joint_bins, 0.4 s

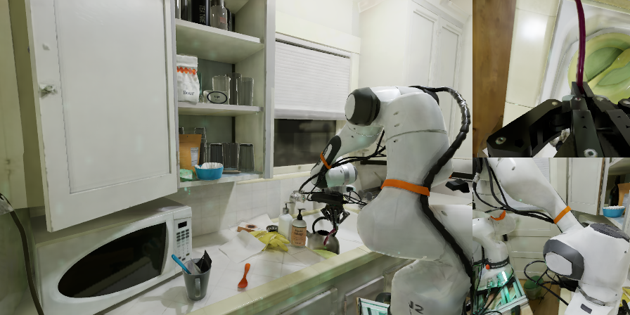R joints -80 20 8 -119 -11 140 51, 159 -569 111, -9 -4 -100, 90 -43 -6, 5. Camera 179 560 541, 39 -91 -10, -92 -39 0

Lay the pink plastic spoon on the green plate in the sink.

131 149 120 154 130 116 150 0
